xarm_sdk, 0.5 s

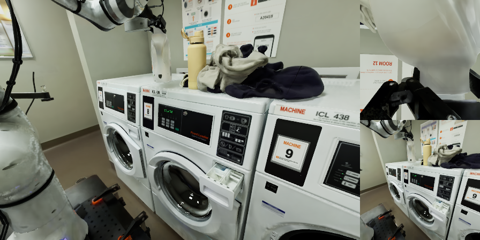R 673 218 290, 86 18 -48, -20 98 1, 57. Camera 48 -458 161, 68 62 -39, 66 -75 -5
arm.set_servo_cartesian([672.9, 217.8, 290.2, 179.4, 61.4, -168.7])
arm.set_gripper_position(595)

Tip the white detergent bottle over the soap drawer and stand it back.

arm.set_servo_cartesian([621.0, 207.0, 298.0, 194.2, 61.6, -160.1])
arm.set_gripper_position(174)
